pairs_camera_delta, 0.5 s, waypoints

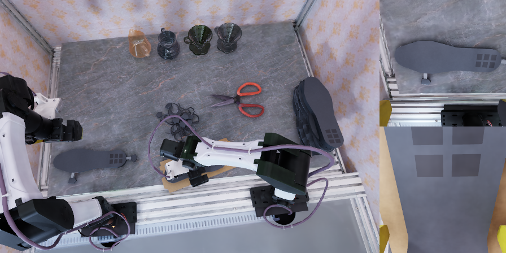R 15 149 851, 2 34 94, -35 -88 33, 92. L -392 30 692, -1 28 96, 100 -7 3, 92. Camera 878, -2 -33 -94

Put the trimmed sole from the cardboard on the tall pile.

R: position x=-3 y=+1 z=+5 rotation rx=+0.0 ry=-1.7 rz=-0.5 grip=-41 | L: position x=+0 y=+0 z=-1 rotation rx=+0.3 ry=+0.0 rz=-0.4 grip=+1
